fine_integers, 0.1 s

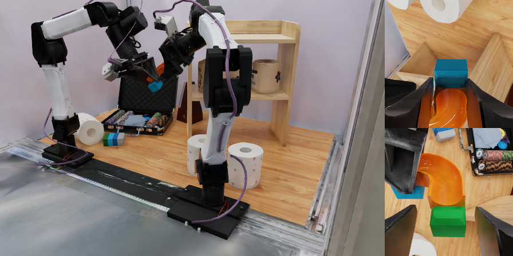R 152 -68 353, 2 87 -50, 92 18 34, 63. L 107 -28 317, 7 -49 -87, 3 87 -49, 31. Camera -668 -616 553, 80 45 -38, 49 -87 0
15177,-6832,35338,-13020,-19335,-11331,6321,10679,-2848,31668,176,29644,-7826,3142

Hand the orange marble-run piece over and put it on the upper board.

15672,-6513,34984,-13162,-19374,-11715,6218,10703,-2837,31661,176,29644,-7827,0
